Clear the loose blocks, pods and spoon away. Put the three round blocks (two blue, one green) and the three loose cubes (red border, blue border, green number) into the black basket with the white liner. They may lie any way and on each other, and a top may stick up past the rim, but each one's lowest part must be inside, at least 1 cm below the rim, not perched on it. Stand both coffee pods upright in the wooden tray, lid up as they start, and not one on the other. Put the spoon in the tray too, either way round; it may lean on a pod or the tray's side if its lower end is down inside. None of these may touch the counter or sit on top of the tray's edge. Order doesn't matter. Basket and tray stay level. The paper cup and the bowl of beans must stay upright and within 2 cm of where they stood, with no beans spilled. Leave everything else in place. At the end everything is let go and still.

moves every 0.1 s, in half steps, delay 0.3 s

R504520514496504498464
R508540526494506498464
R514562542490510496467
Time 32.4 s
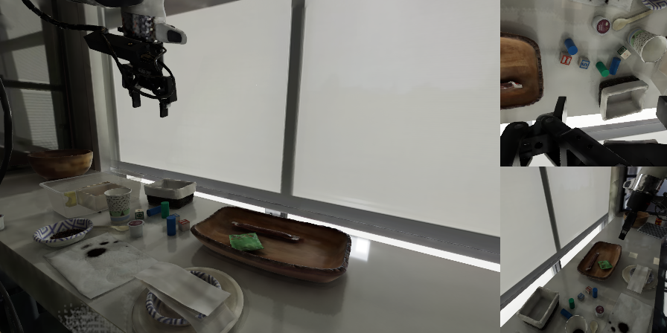C513 R435504414488593534411475537087e390429285

R518576552488514496478
R522584558486516494488
R526582560484516494500
R530578562484516494500
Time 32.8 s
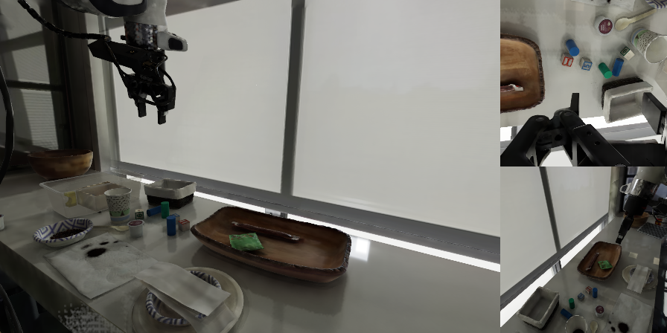C513 R435509417489594532411476540059e391428289

R532574564486516494500
R534574566486516494500
R532574566486516496500
R532576566486516496500
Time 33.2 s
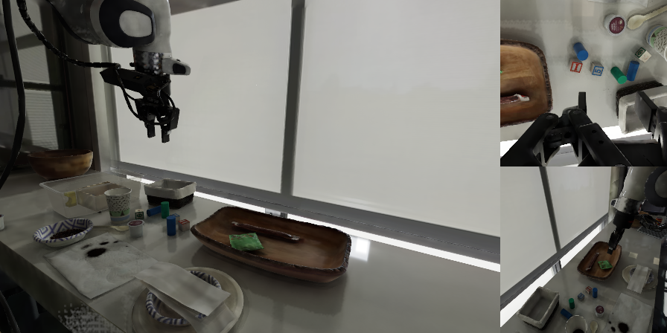C513 R436522424493596526414481547052e395425302

R532576568486516496500
R530578566486516496500
R530580564486516496500
R528582562486516498500
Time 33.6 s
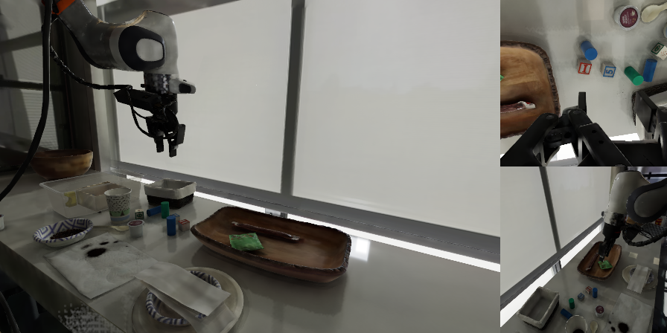C513 R439534431496598520417485554052e400425316

R528584560486516498500
R526586556486516498500
R524588554486516498500
R520590550486516498500
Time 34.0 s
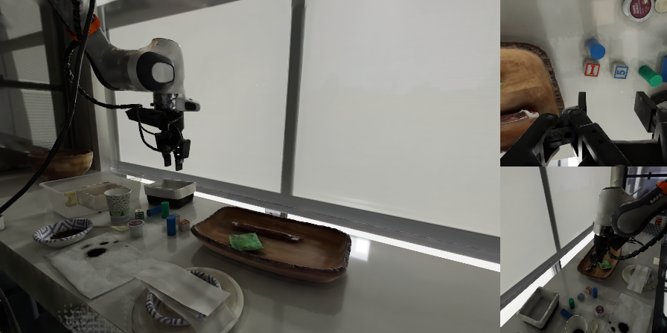C513 R442546438498599513421490560052e406428330

R518590548488514498500
R514564540492510498500
R512560534492510498500
R512552528494508496500
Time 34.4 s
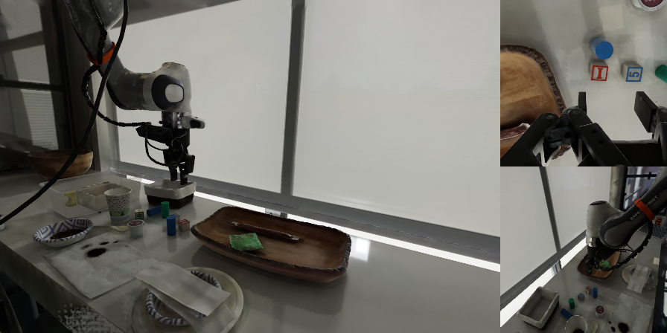C513 R444559443499600506425495566052e411433343

R512550524494508496500
R510536520496506496500
R512532516498506496500
R512528514
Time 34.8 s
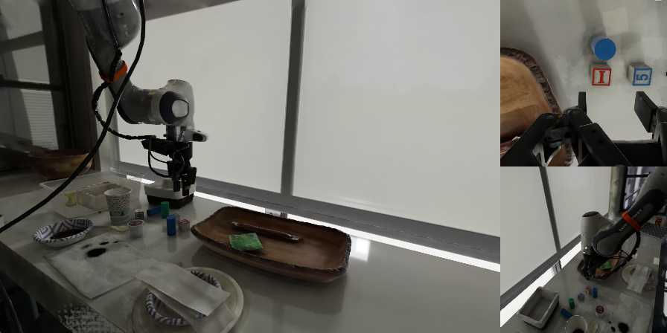C513 R444569446498600501428498569052e414438352

R512526512
R510524512
R510522510
R508520510
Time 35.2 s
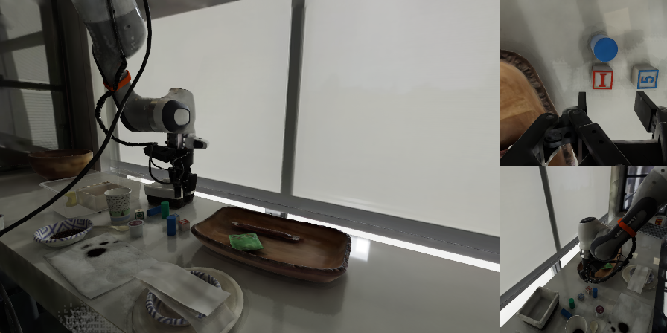C513 R445575447499600500429499571052e416441356

R508518510
R510518510
R510512510
R510506510
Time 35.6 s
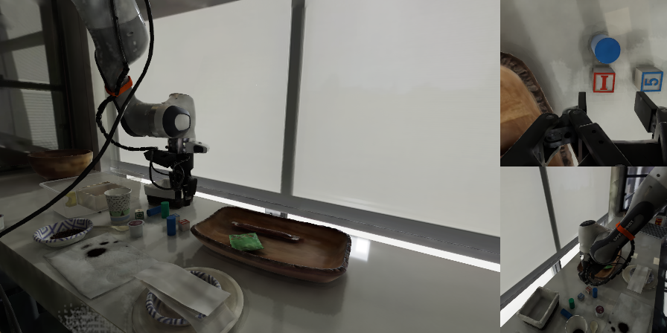C513 R445578448499600500429499571052e416442357

R510502510
R508500510
R508500508
R508500508
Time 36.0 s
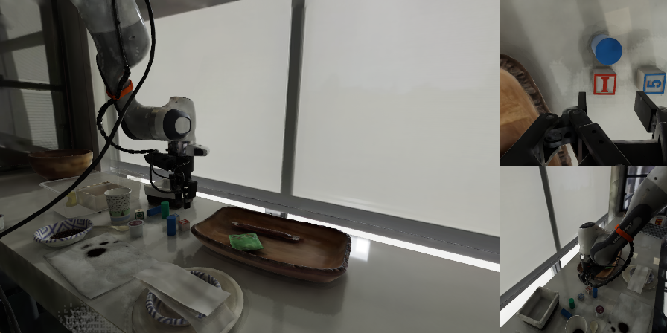C513 R445580448499600500429499571052e417443358

R506500506
R504500504
hold
hold
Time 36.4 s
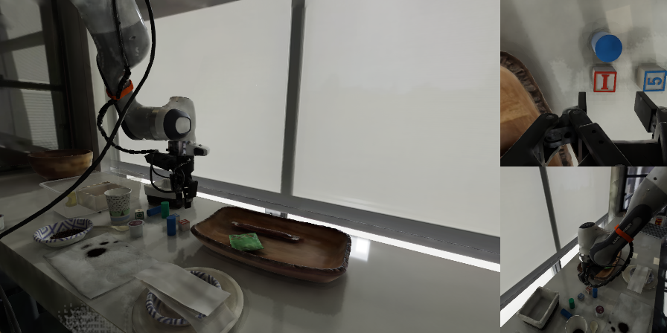C513 R446580449500600500430500571052e417444359

hold
hold
R500522502
R500544504
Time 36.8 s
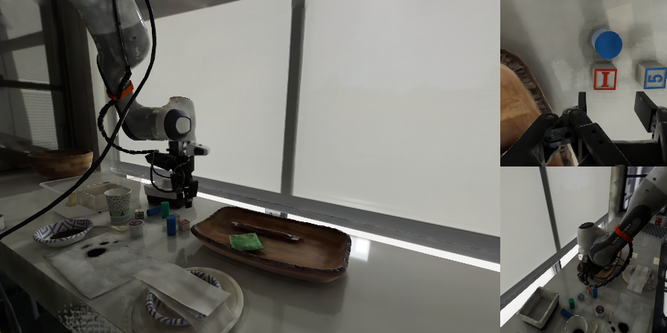C513 R446580449500600500430500571052e417444359

R500564504
R500570504
R500564504
R500542504
R502532506
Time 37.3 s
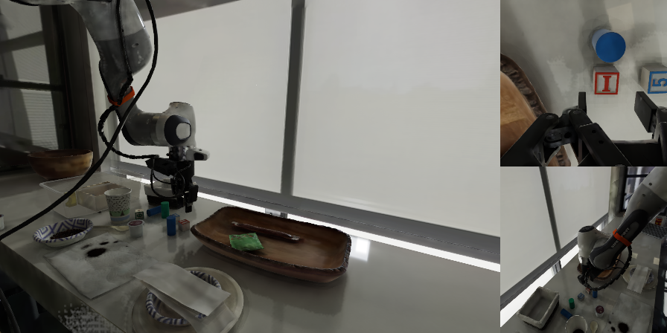C513 R446586449500600500430500571052e417446362

R502524504
R502522504
R500520502
R500520502
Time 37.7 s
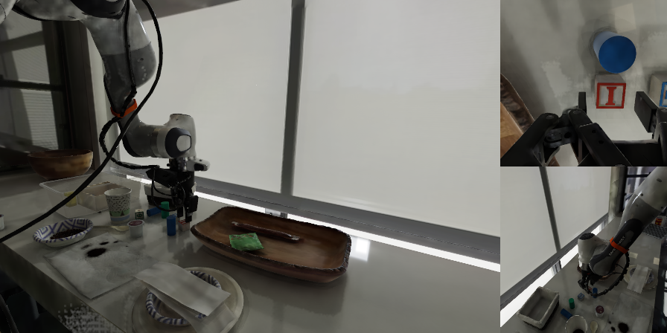C513 R446593449500600500430500571052e419450366

R500520502
R500520502
R500518500
R500512500
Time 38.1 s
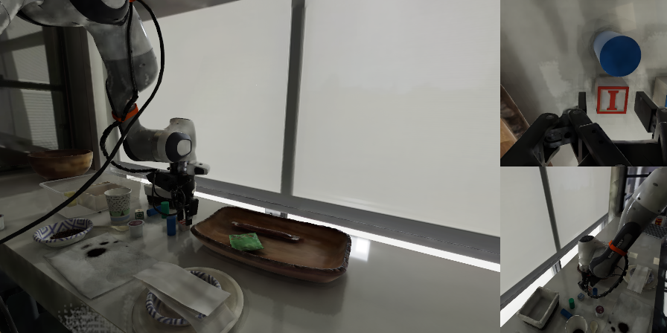C513 R446596450500600500430500571052e419452367

R502506500
R502500502
hold
hold
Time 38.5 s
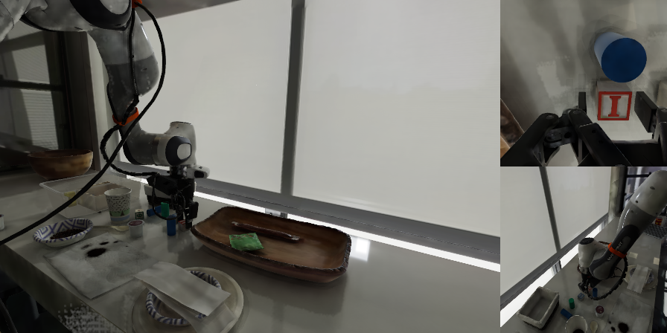C513 R446599449500600500430500571052e419454368

hold
hold
hold
R498500498500500502460
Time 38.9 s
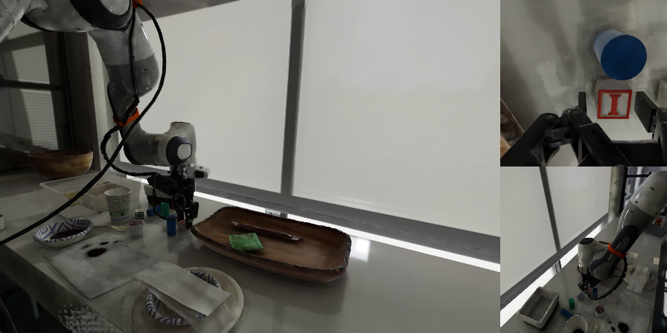C513 R446599450500600500430500571052e420454369

R498500498500500502460
R498500498500500502460
R498500498500500502461
R498500498500500502470
R498500498500500502470
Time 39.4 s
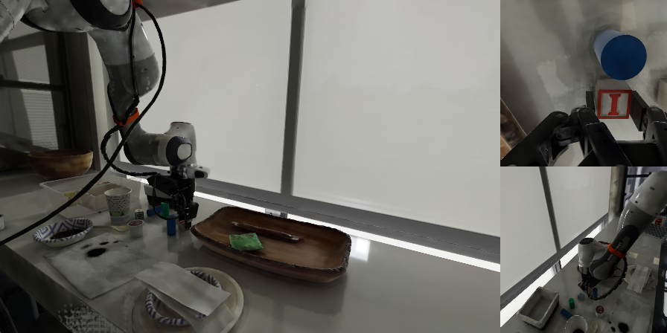C513 R446599450500600500430500571034e420454369

R498500498500500502470
hold
hold
hold
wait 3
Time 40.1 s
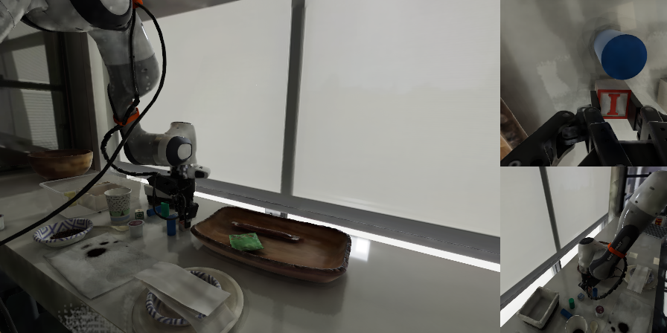C513 R446599450500600500430500572030e420454369

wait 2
R496474500
R496448502
R490410520500494498490
R486378536502488496490
